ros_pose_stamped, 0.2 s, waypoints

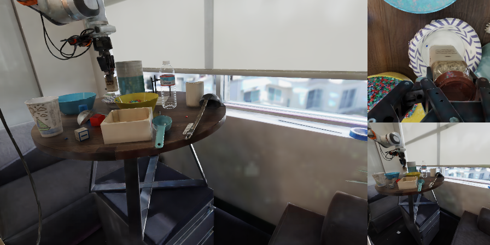R 605 163 137, 5 -7 -100, 81 58 -1, 45. Camera 66 -596 240, 76 54 -36, 56 -83 -5
pose: {position: {x: 0.6054, y: 0.1631, z: 0.1368}, orientation: {x: 0.457, y: 0.888, z: -0.022, w: 0.037}}
gripper: {position: 0.0446}

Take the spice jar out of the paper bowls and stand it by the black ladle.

pose: {position: {x: 0.6114, y: 0.0827, z: 0.1668}, orientation: {x: 0.404, y: 0.914, z: -0.021, w: 0.039}}
gripper: {position: 0.0041}
